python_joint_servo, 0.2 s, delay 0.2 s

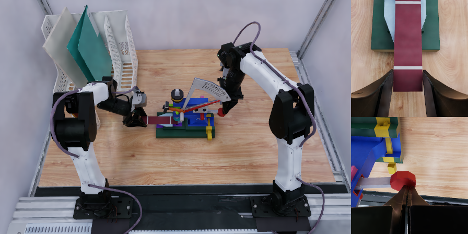R joints 22 118 108 -79 -7 23, 329 -135 126, -4 12 -99, -2 -99 -12, 0. L joints -1 109 68 -50 59 90, 328 175 59, -2 -86 -51, -100 1 2, 35. Camera -200 51 920, 53 0 -85, -1 -100 -1
right.servo_j([0.377, 2.064, 1.887, -1.375, -0.130, 0.401])
right.gripper.move(0.000)
left.servo_j([-0.010, 1.907, 1.193, -0.868, 1.034, 1.579])
left.gripper.move(0.035)

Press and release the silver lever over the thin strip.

right.servo_j([0.372, 2.077, 1.867, -1.330, -0.111, 0.394])
left.servo_j([-0.036, 1.899, 1.170, -0.779, 1.059, 1.525])
left.gripper.move(0.000)
